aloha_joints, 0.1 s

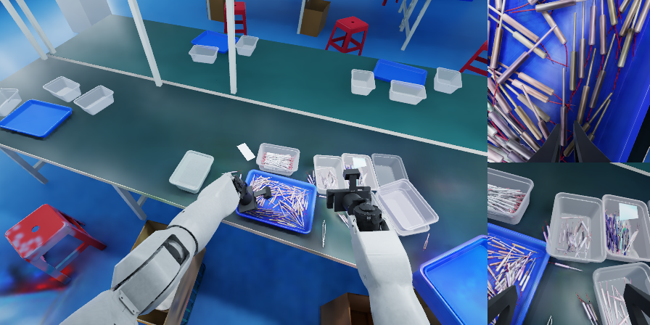R joints 6 -8 0 98 0 -39 0, 595 -278 219, 79 -7 -61, 1 -99 13, 89. L joints 35 10 -51 -37 -17 10 51, 624 21 29, 5 -42 -91, -99 -10 0, 11. Torso joints -65. Base. Camera 160 59 946, 61 1 -79, 1 -100 0
[0.613, 0.168, -0.889, -0.652, -0.296, 0.168, 0.890, 0.12, 0.110, -0.132, 0.002, 1.704, -0.006, -0.682, -0.007, 0.99, -0.065, 0.000, 0.000, 0.000]

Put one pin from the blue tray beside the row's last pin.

[0.619, 0.157, -0.889, -0.625, -0.296, 0.155, 0.881, 0.13, 0.110, -0.132, 0.002, 1.704, -0.006, -0.682, -0.007, 0.99, -0.065, 0.000, 0.000, 0.000]
